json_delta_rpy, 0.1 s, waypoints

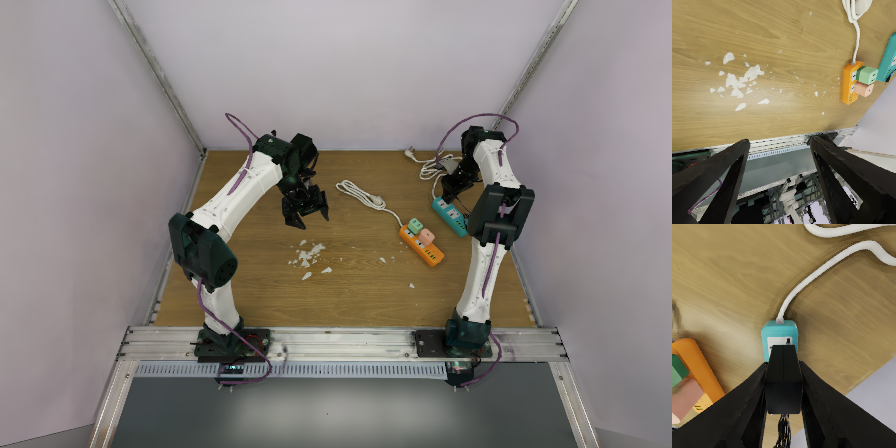R 465 -367 84, 4 5 -100, 51 -86 -2, 26. L 280 79 203, -15 -35 -93, 24 -92 31, 61. Camera -114 17 849, 51 0 -86, 1 -100 0

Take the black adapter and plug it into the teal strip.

{"right": {"position": {"x": 0.1, "y": -0.8, "z": 0.3}, "rotation": {"roll": -0.9, "pitch": -0.3, "yaw": 0.6}, "grip": 0.12}, "left": {"position": {"x": -0.2, "y": 0.1, "z": 0.7}, "rotation": {"roll": -0.1, "pitch": -0.3, "yaw": -0.3}}}
